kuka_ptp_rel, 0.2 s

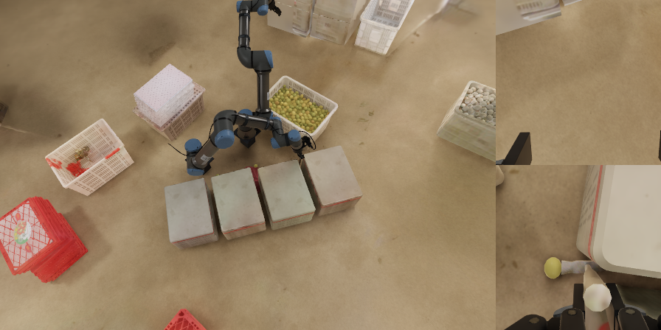R joints -39 -126 -84 -48 90 -18, 442 398 238, 9 19 -98, 99 -16 6, 17. L joints 41 -126 -34 -87 70 41, -530 865 610, -9 49 -87, 99 15 -1, 87. Camera 1175 -363 2165, -41 19 -89, 54 84 -7

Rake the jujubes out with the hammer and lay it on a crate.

R: PTP_REL {A1 0.58, A2 0.19, A3 -0.32, A4 0.13, A5 -0.16, A6 0.54}
R: GRIP(0.2)
L: GRIP(87.5)
